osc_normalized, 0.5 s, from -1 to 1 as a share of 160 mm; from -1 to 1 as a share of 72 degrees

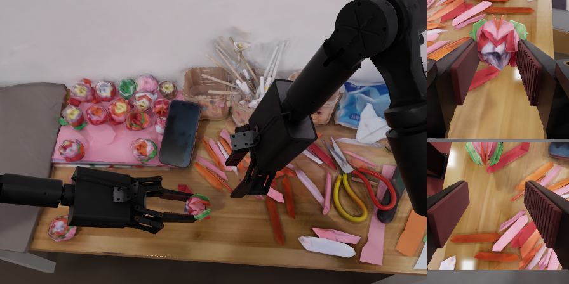R 486 -217 152, -9 38 -92, 98 20 -1, 54. L 449 -124 75, 12 -81 -57, -98 -18 5, 35. Camera 242 -244 761, 46 11 -88, 7 -99 -8

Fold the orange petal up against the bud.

[0.017, -0.033, 0.015, 0.000, 0.000, 0.000, -0.43, 0.000, 0.000, 0.000, 0.000, 0.000, 0.000, 0.20]
